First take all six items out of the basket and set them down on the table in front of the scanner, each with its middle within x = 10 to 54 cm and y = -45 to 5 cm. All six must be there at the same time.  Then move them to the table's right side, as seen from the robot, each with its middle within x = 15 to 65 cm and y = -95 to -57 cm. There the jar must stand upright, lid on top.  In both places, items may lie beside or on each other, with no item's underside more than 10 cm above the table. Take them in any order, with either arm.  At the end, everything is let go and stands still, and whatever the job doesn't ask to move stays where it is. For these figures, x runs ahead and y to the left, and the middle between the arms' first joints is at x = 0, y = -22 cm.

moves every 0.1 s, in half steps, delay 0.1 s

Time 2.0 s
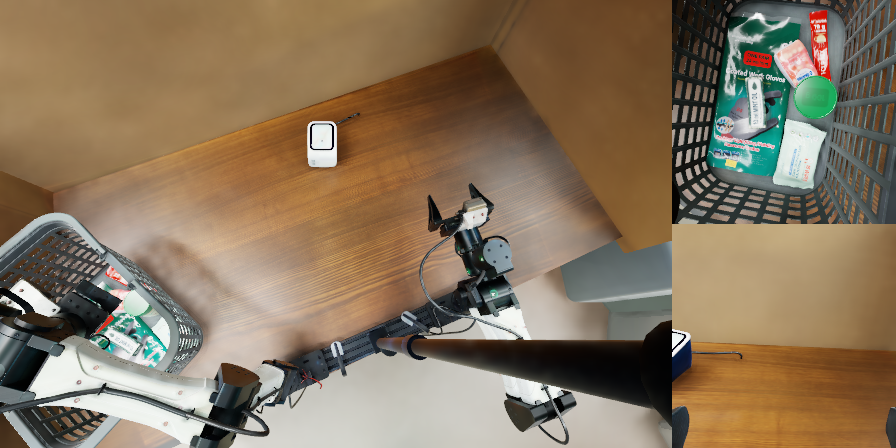C571 R571683335476498597597489524101 L389653256458589517552509585101

L492482493500498506500
L491484495500498506500
L491486495
L493488495
L496492499
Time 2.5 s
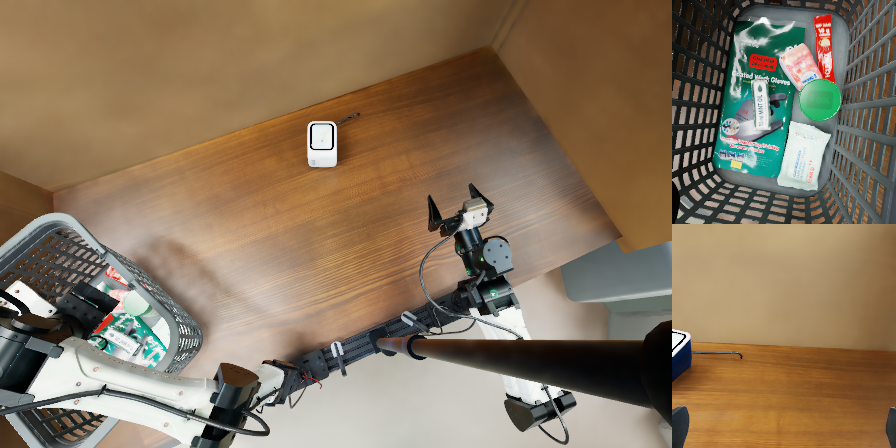C571 R571683335476498597597489524101 L389651256456589516552510585101

L498496499
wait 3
L490526498498498493500
L481552495497498486500
L465596491493494474488
L458632488490494464488
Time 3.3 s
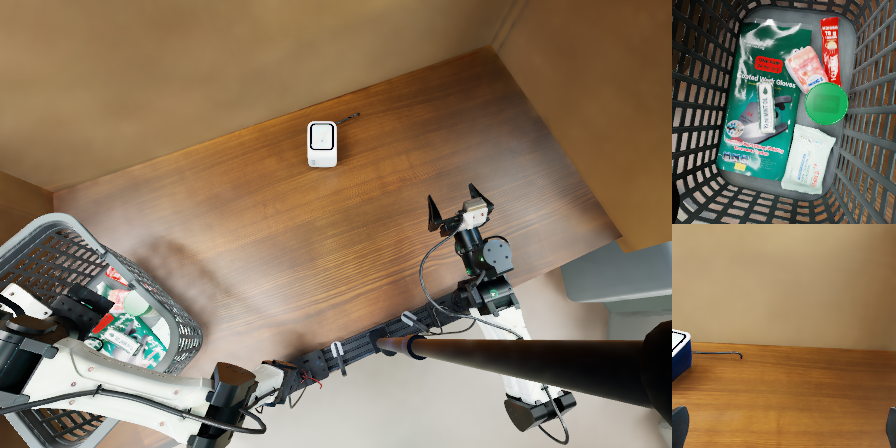C571 R571683335476498597597489524101 L386654255457589514550511586098

L454652486489494457486
L455656485489492455491
L456650485491492458488
L460646487492494460491
L465624491494494466491
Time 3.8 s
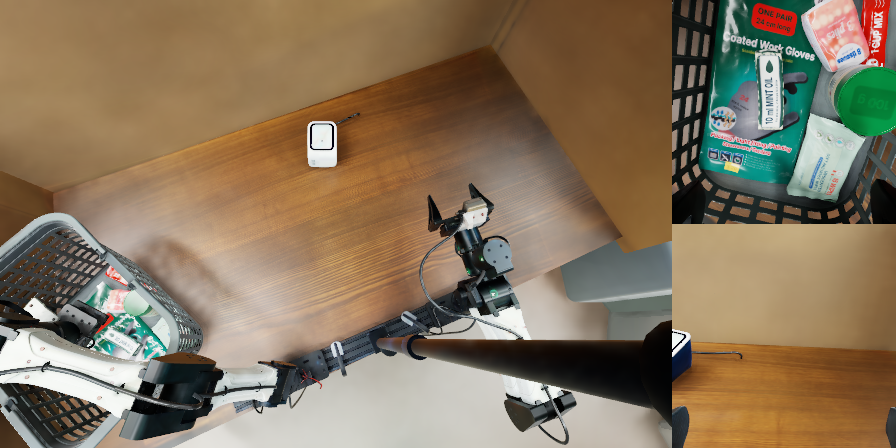C571 R571683335476498597597489524101 L375683251483598504547505588075

L469602492496494473495
L474566496496496481495
L482546497499496487500
L489522500500498494500
L497510501
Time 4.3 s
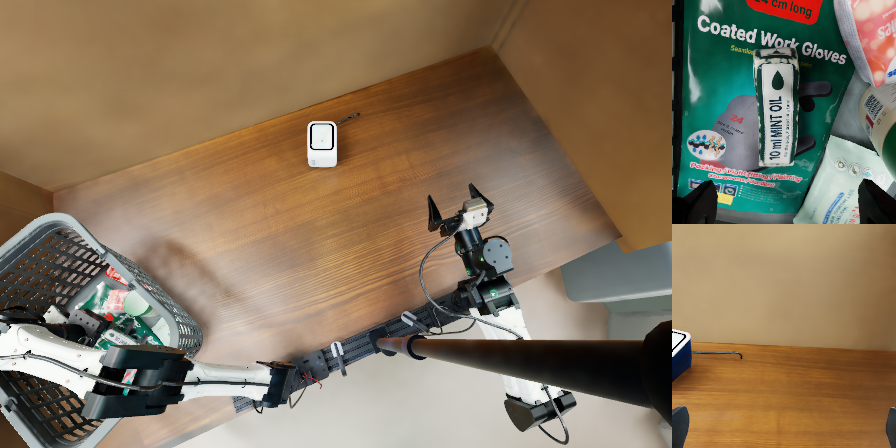C571 R571683335476498597597489524101 L368702249500600499545501590065

hold
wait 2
L503530499
L501560496
L511592489
L518602486499500491500
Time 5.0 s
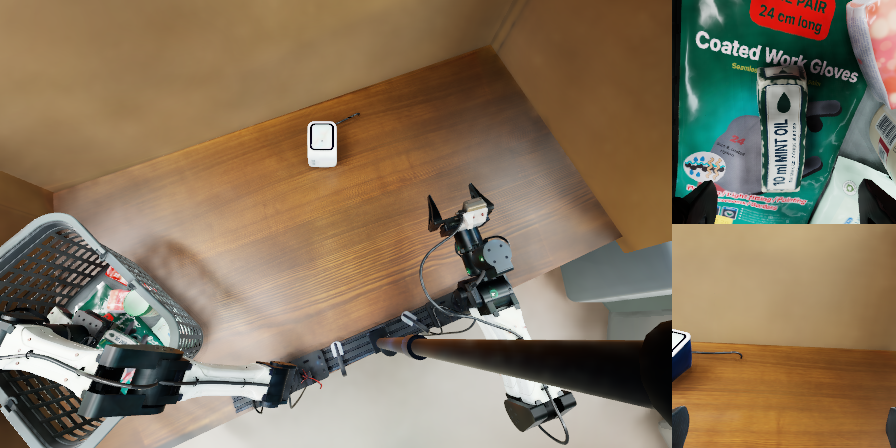C571 R571683335476498597597489524101 L366708249498600500544501590065

L520584488498500493500
L521566491500500494500
L519544495500502494500
L519526495499502491500
L516516498500502494500
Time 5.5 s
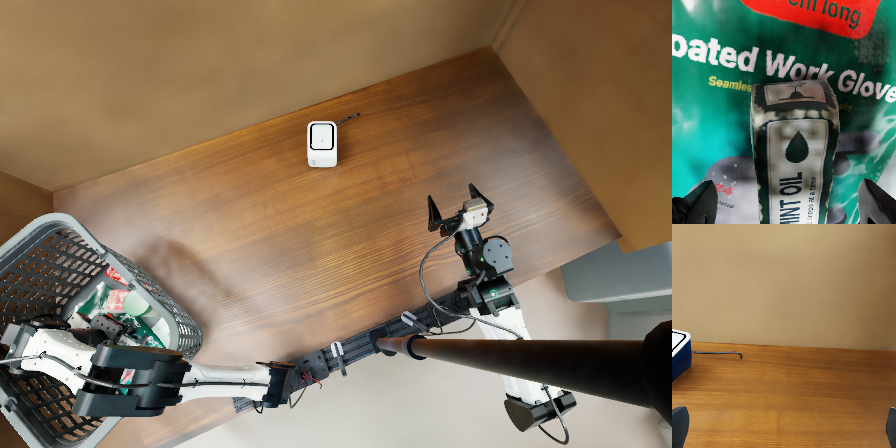C571 R571683335476498597597489524101 L367720247499600499544501590065

L513516499
L513516499500500494500
L513516499500500494500
L513516499
L511512500
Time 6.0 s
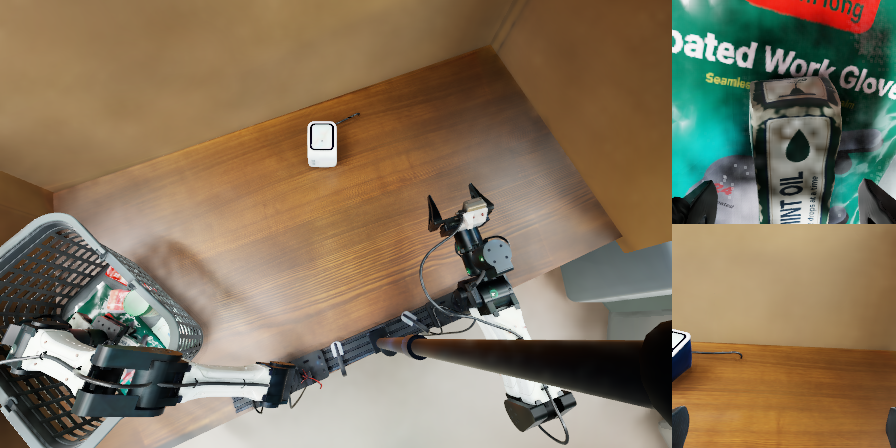C571 R571683335476498597597489524101 L368721247500600499544501590065

L506508500
L504504501
L502504501
L501502503
hold
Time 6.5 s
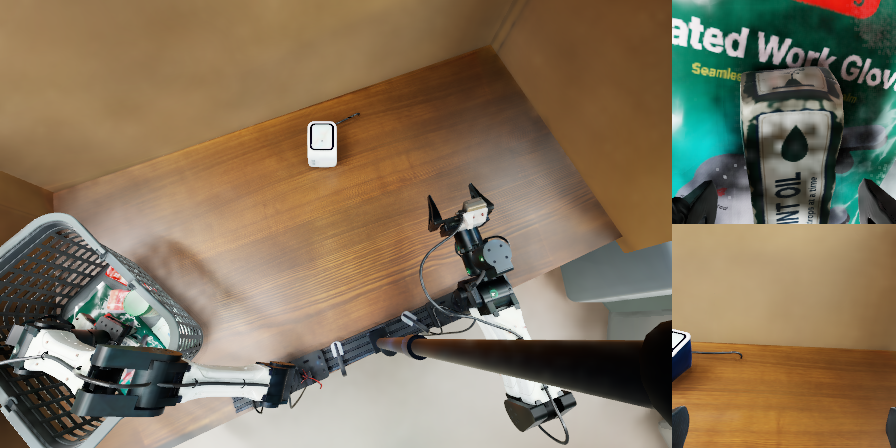C571 R571683335476498597597489524101 L369722246501600499544500590065

L501502503500500500460
L501502503500500500460
L501502503500500500460
L501500503500500500466
L501500503500500500466
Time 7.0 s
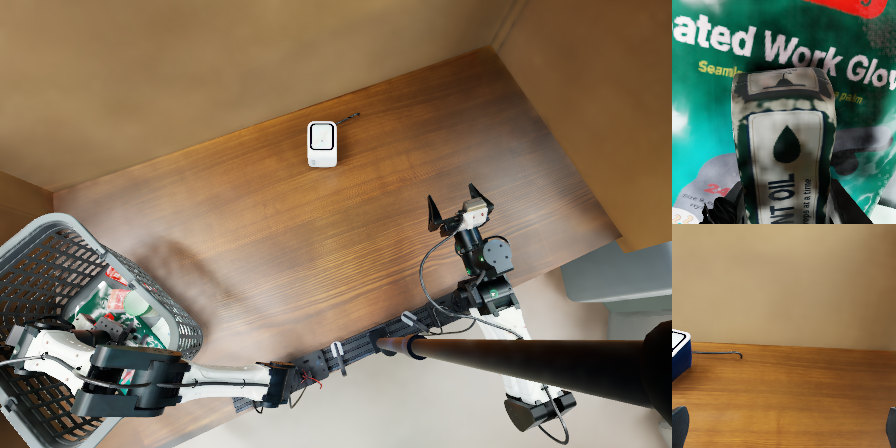C571 R571683335476498597597489524101 L369722246501600499544500590035

L501500503500500500466
L500472500
L500446500
L496404505500500504490
L476368512502500516490
L472338521506500528490
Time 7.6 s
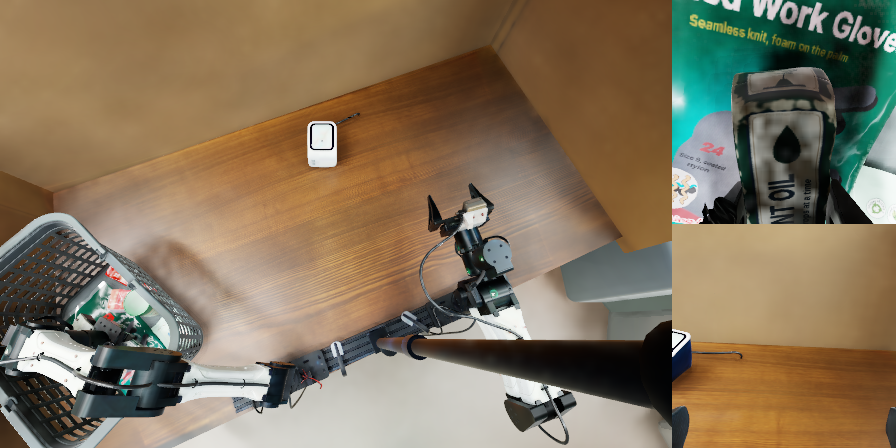C571 R571683335476498597597489524101 L372717246508600499544498590035

L479318533508500540490
L490302543514502553490
L499286547517504560490
L511280545520506566490
L518286543521506568490
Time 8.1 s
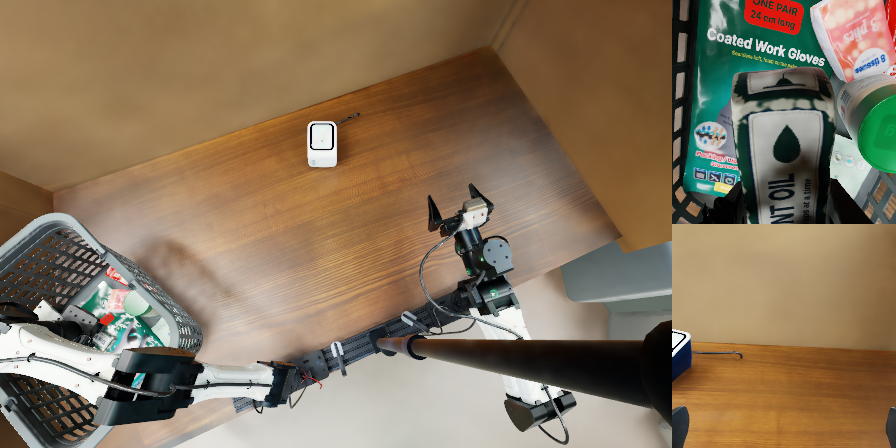C571 R571683335476498597597489524101 L371689252488599504547502588035

L535298543522508564490
L545302545523510563490
L575326550523514552490
L599342555522518543490
L627382555520522527490
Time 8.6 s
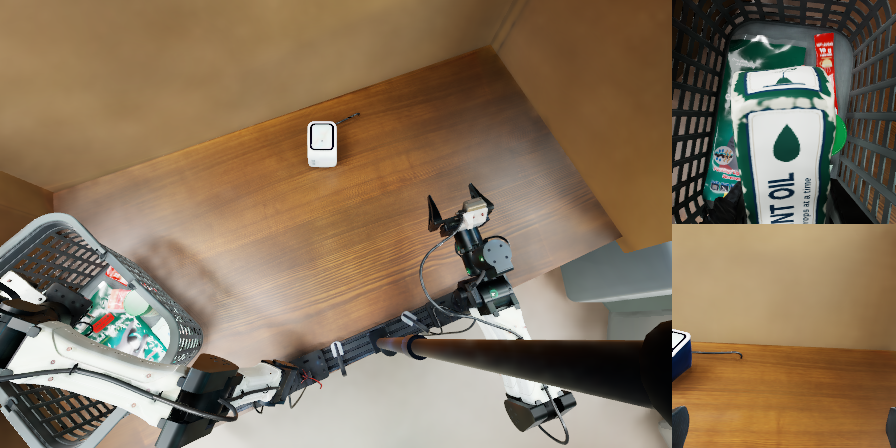C571 R571683335476498597597489524101 L379657263456588519553508584035

L645422552515524512490
L655464547509524499490
L655486547505522493490
L653502542503518493490
L647510536500514494490
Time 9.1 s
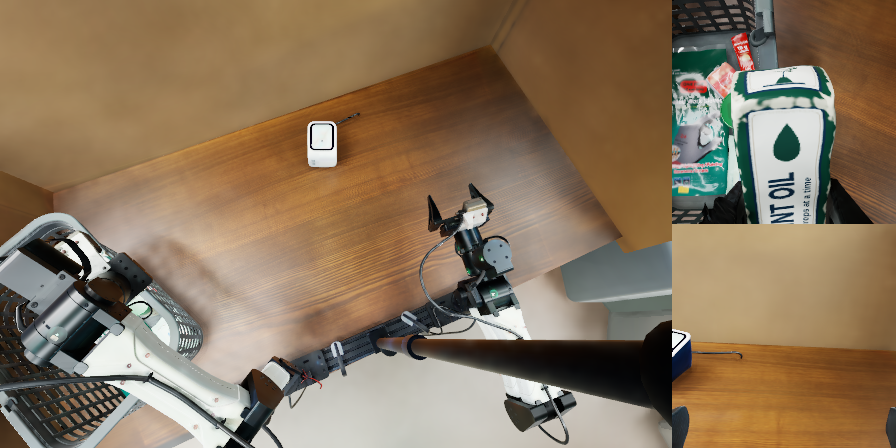C571 R571683335476498597597489524101 L409649277462586534571504570035

L641522529497508492490
L634532526494504493490
L624544524493500495490
L619552520491496496490
L610554521493494497490
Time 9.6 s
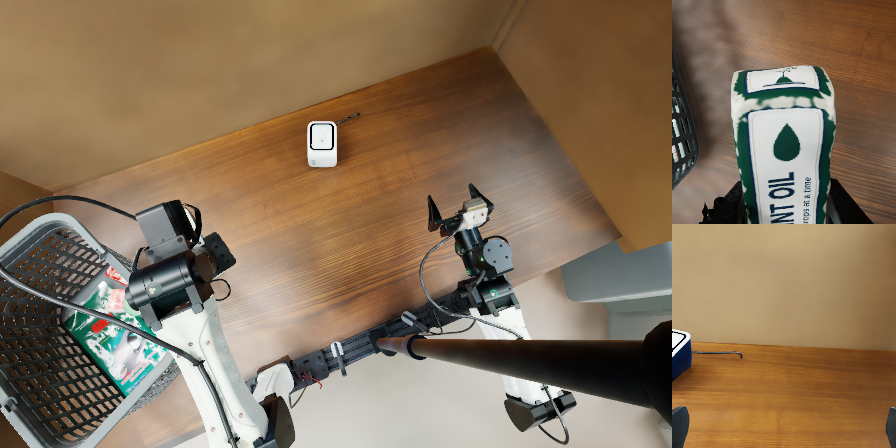C571 R571683335476498597597489524101 L442661288478593531583501555035

L605556528494492498490
L604560530493492497490
L605566534491492496490
L605572539489494496490
L607572539489496496490
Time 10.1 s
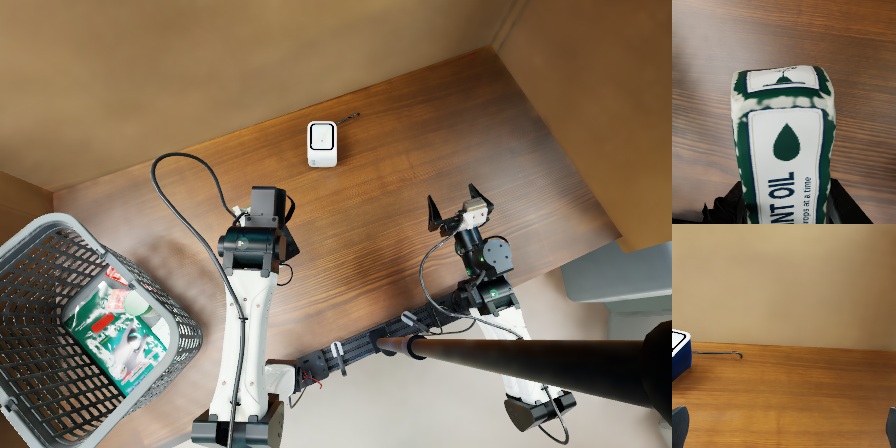C571 R571683335476498597597489524101 L469678295486597520587502549035

L609570540490496494490
L613572540488498491490
L618572539488500491490
L622570541487502489490
L623564548490502487490
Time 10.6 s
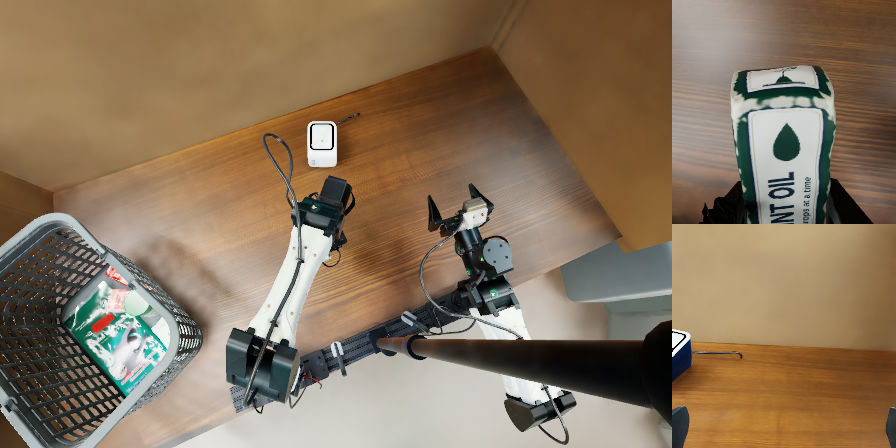C571 R571683335476498597597489524101 L494698303491599506590506543035

L627558555495502485490
L609572551499502487490
L591588542499502487490
L554586527501500492490
L530582518
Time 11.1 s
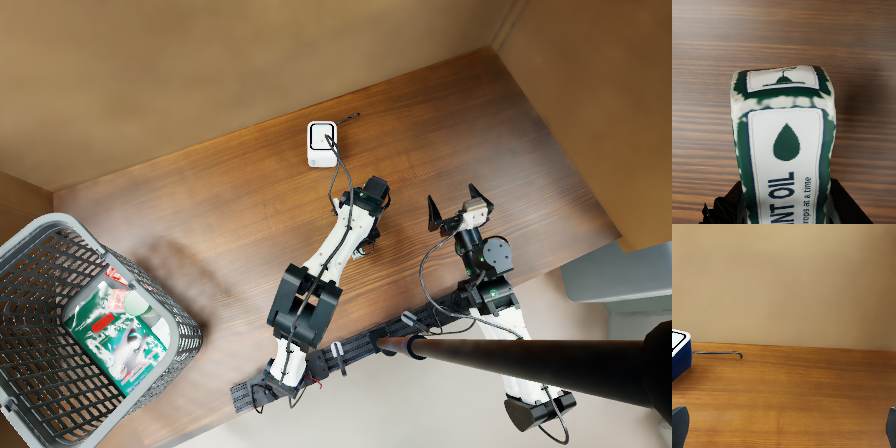C571 R571683335476498597597489524101 L515720311498600498592502539035

L511558504
L503544499
L502518501
L503502503
L504494506
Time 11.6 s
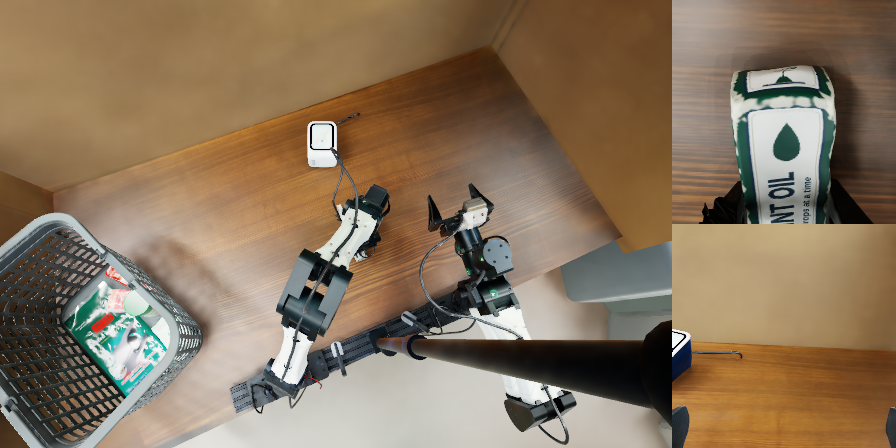C571 R571683335476498597597489524101 L517732311500600497592501539035

L504492506
L504492506
L504492506
L504492506
L502492507
L502492507
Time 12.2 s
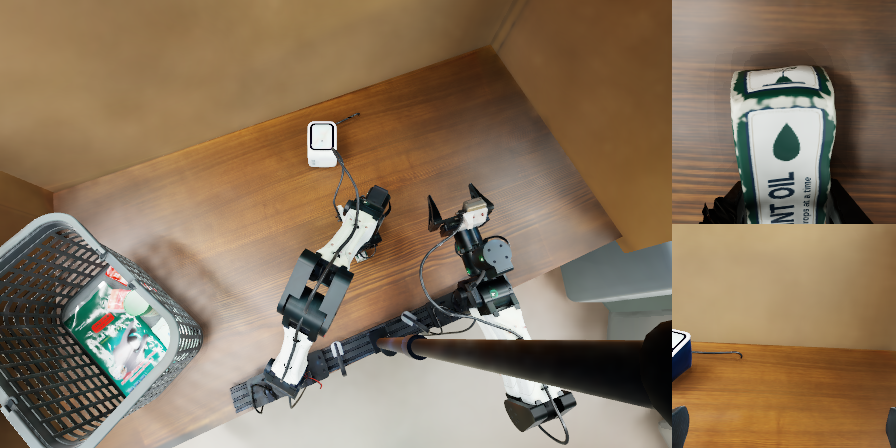C571 R571683335476498597597489524101 L518732311500600497592501539035

L502492507
L502492507
L502492507
L502492507
L502492507
L502492507
L502492507
L502492505
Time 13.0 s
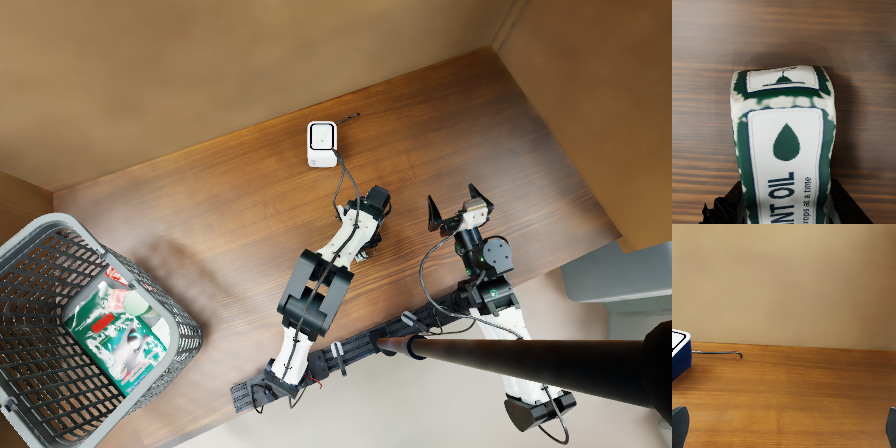C571 R571683335476498597597489524101 L517732311499600498592502540035

L502494505
L501496503
L501496503
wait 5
L500496500500500500520
L500494500500500500520
L500494500500500500517
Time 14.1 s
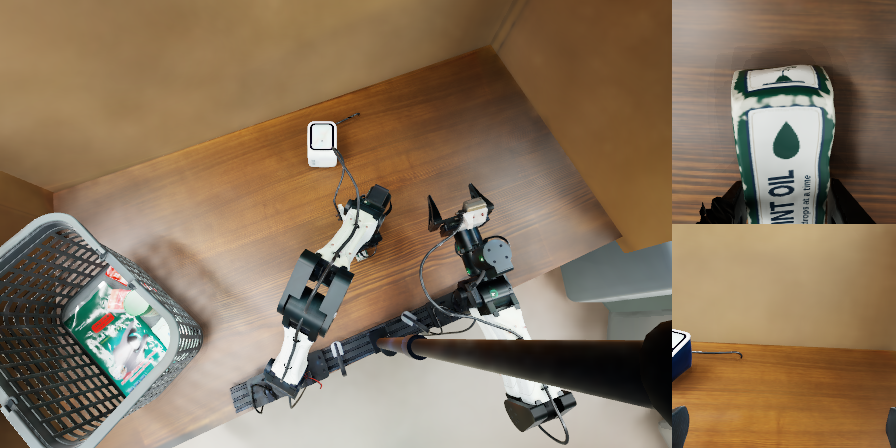C571 R571683335476498597597489524101 L518732312500600499592501540045

L499494497
L499466497
L499438497
L497394501
L497364503
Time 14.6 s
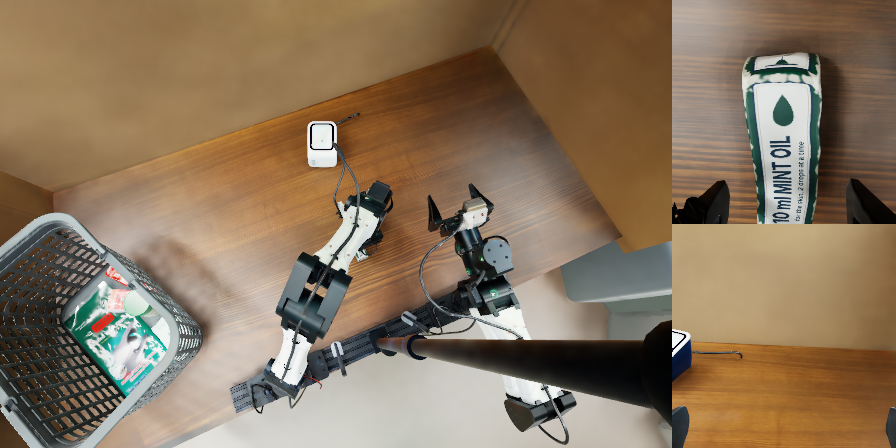C571 R571683335476498597597489524101 L517725312499600497592502540054

L462366492508496501500
L429380483512490502500
L391408466512486509506
L364430462510484513506
L350450449506484517506
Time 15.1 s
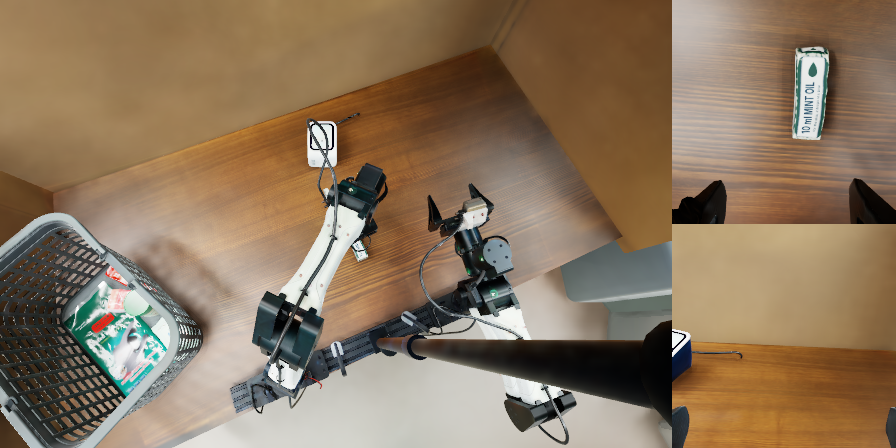C571 R571683335476498597597489524101 L508696309500600507589497545058

L350458444504486519500
L351458442504486519505
L351458442502486518500
L353458443502488518505
L355460444500490517500
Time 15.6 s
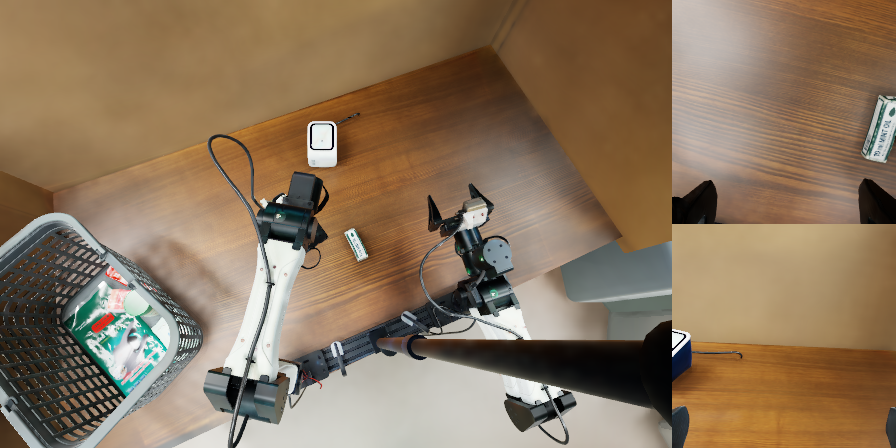C571 R571683335476498597597489524101 L477680300490598517581498558066

L359462443500492517505
L361458444500492517500
L363452449501494515505
L362444453503494514500
L364444454506494513505
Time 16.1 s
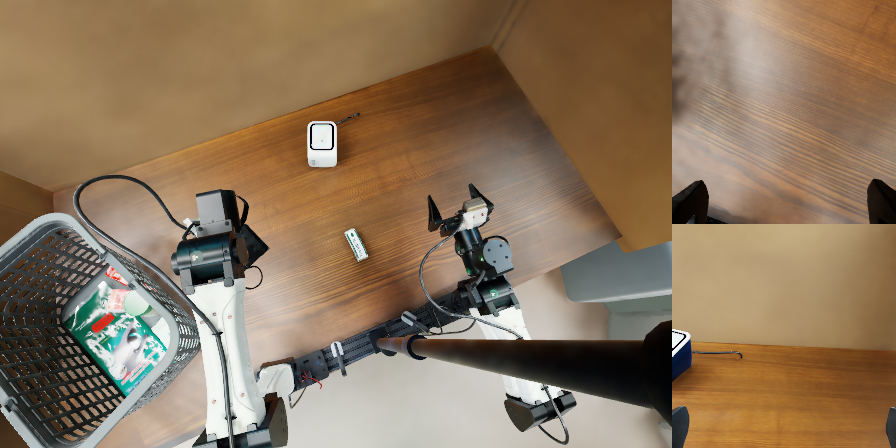C571 R571683335476498597597489524101 L447668289477595522572501570074

L368444453504496512500
L372450455505498510505
L370456458505496508500
L366474463502494505500
L362482468504492506500
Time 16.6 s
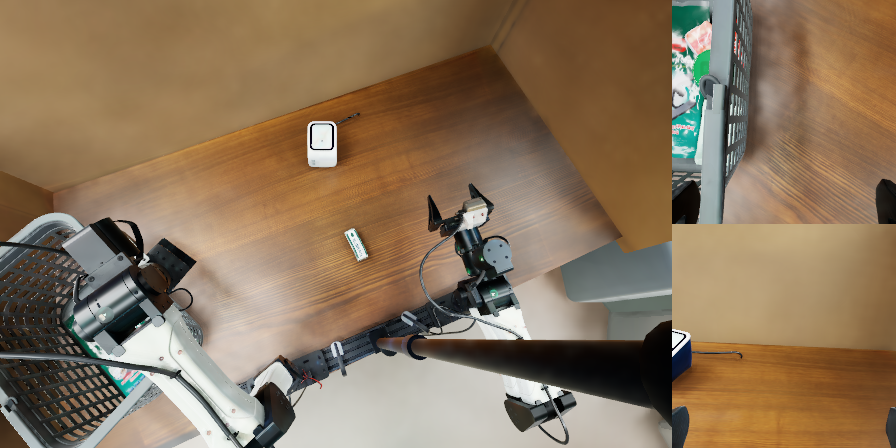C571 R571683335476498597597489524101 L417652277461588526560503580081

L358488469508488507500
L354494467510484508500
L351502464511480511500
L349512463513476511500
L353542464511472504500
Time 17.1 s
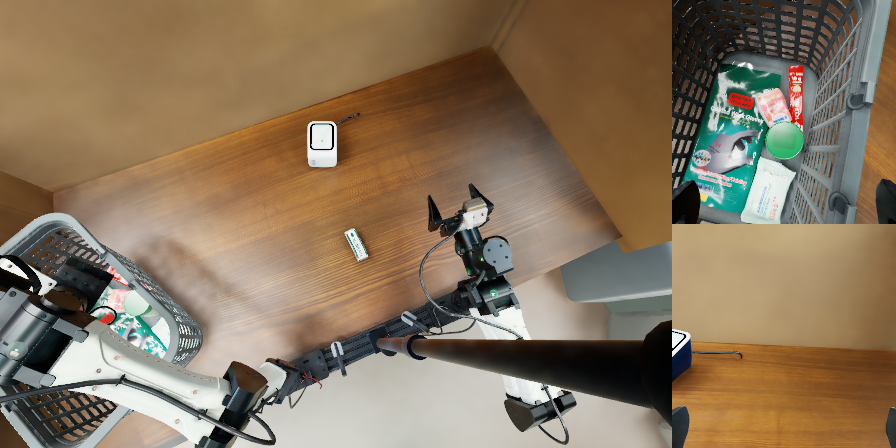C571 R571683335476498597597489524101 L385644267444579525544503590081

L356566468510468495500
L386618484507468477500
L412654496503468465500
L451680509498472454500
L475700514495476447500
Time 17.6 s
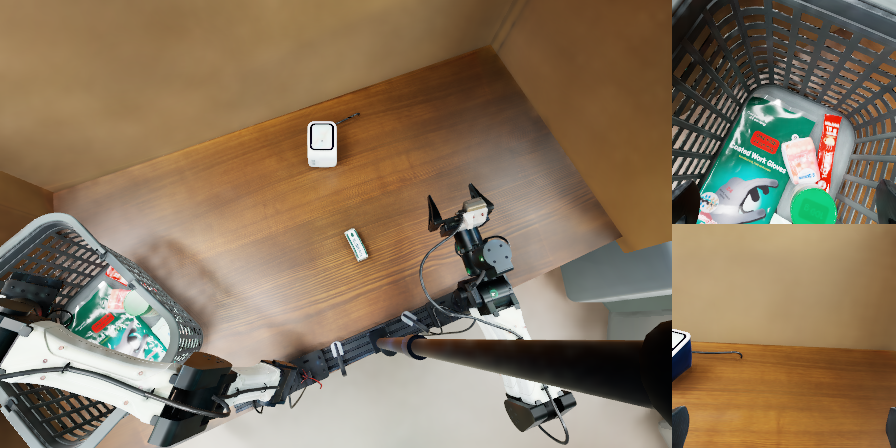C571 R571683335476498597597489524101 L362656263441579518525497597081

L493706517493480441500
L503706520493482441500
L513688522491484445500
L517670522492486450500
L518634515494488461500
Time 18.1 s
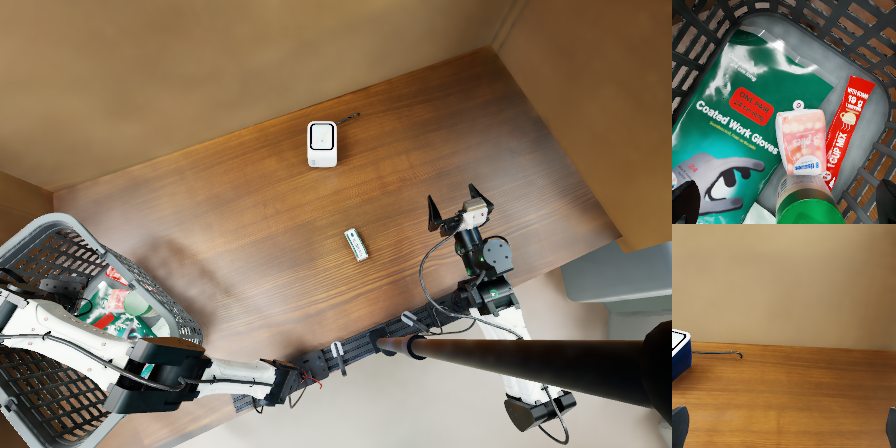C571 R571683335476498597597489524101 L359688266466594508512496599081

L513606511496492471500
L512570507500494478500
L511556504498496482500
L512550502498498484500
L509546504499498487500
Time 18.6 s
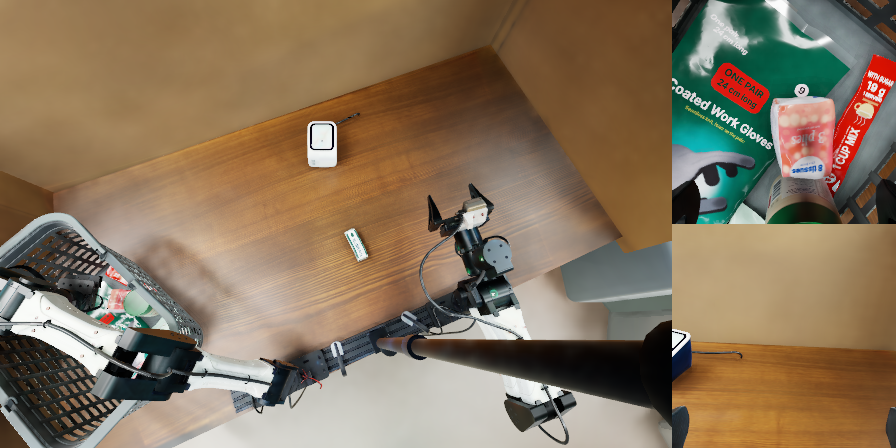C571 R571683335476498597597489524101 L360698267475597505508496600081

L509544504499500487500
L509544504499500487500
L509540504498500489500
L508526501499500491500
L508514501
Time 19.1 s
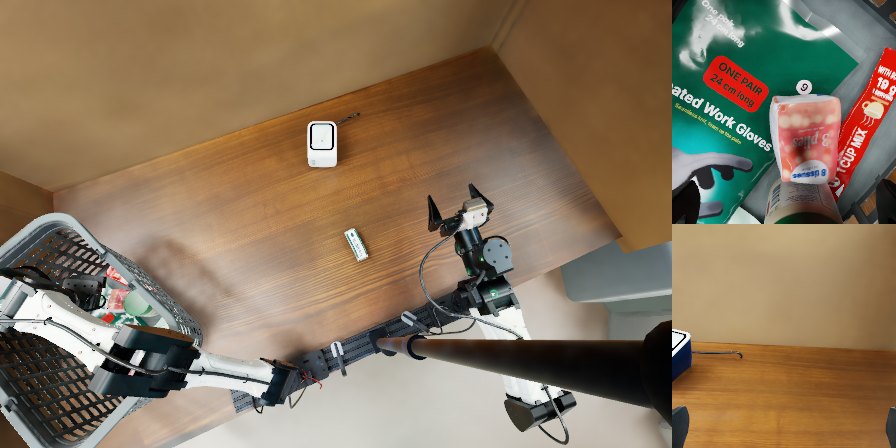C571 R571683335476498597597489524101 L360702268479598504507497600081

L506508500
L504506500
L503506497
L503506499
L503506499
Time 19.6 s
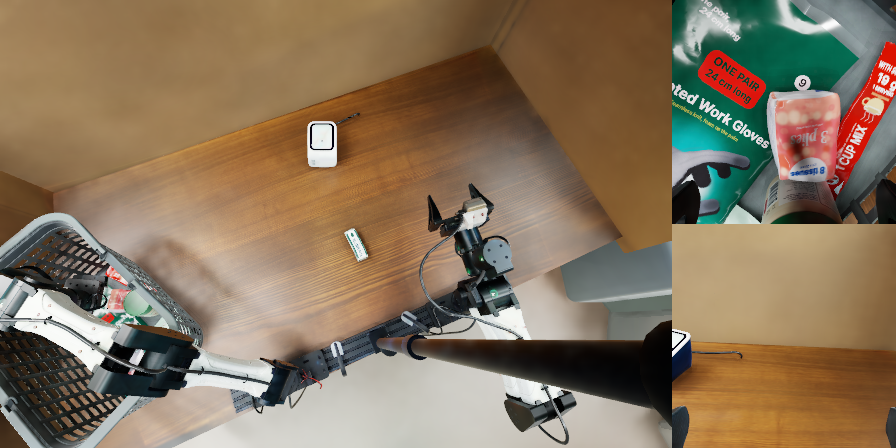C571 R571683335476498597597489524101 L361703268480598505507497600081

L503504499
hold
hold
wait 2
L502526507503492497500
L506556513505484491500
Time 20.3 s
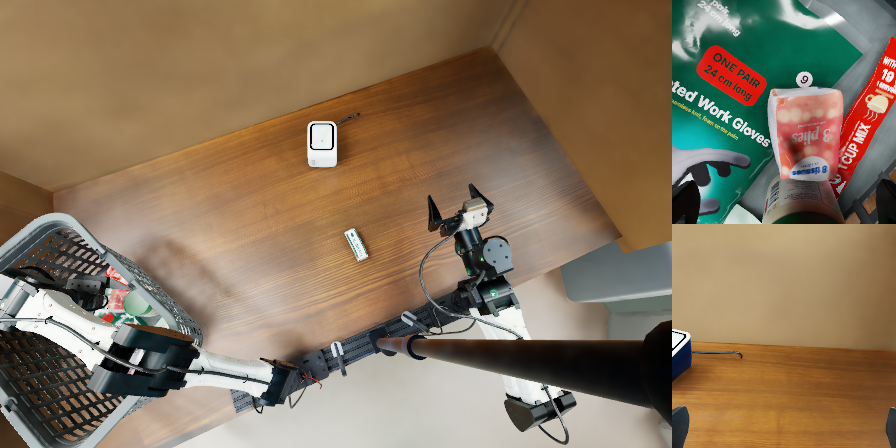C571 R571683335476498597597489524101 L361704268482598504507497600081

L506584517506482490500
L507600522506482490500
L504584517505486493500
L504560512503492497500
L498526506
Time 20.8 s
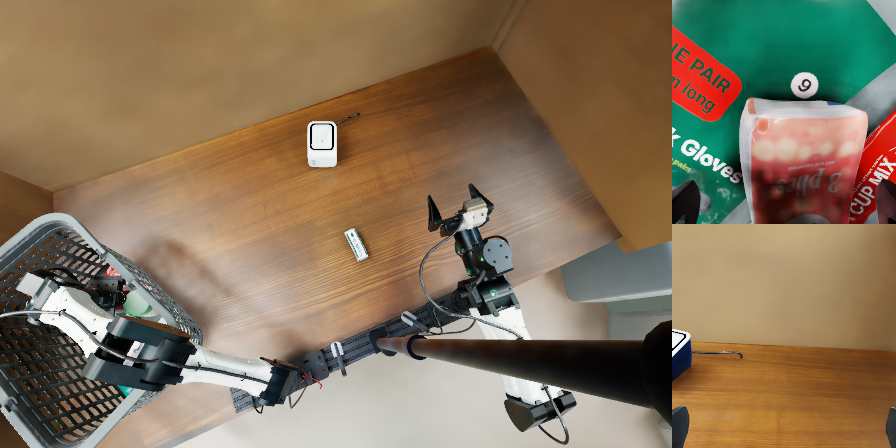C571 R571683335476498597597489524101 L362721271486599505498494600081

L497506503
L497500503
L495500502
L497500503
L497498503
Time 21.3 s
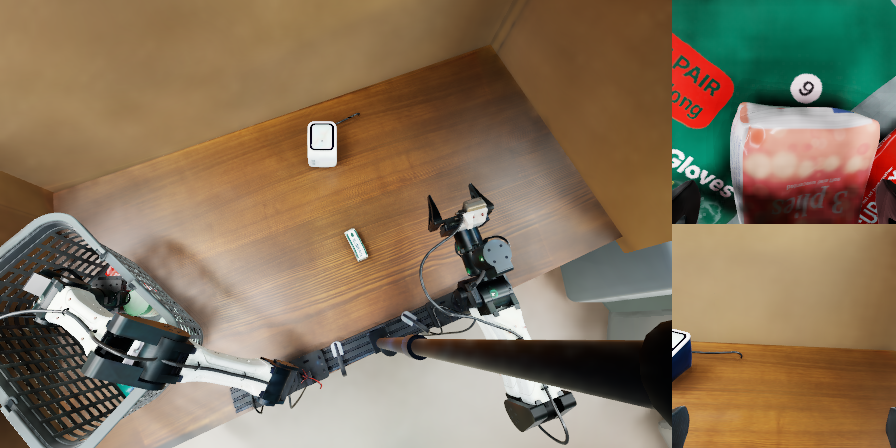C571 R571683335476498597597489524101 L362723271486599506496494600081

hold
hold
hold
L497500501500500500460
L498500499500500500460
L498498499500500500460
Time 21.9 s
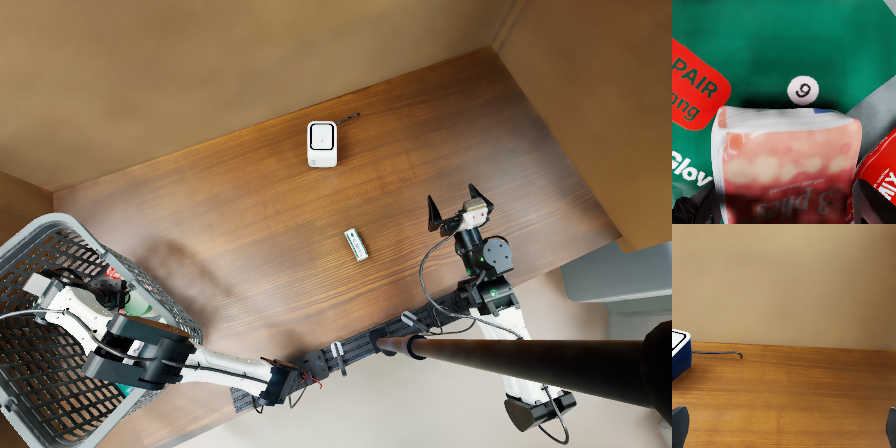C571 R571683335476498597597489524101 L362723272486599506496493600055

L498500499500500500460
L498500499500500500460
L498500499500500500460
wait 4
L493472495
L488446491
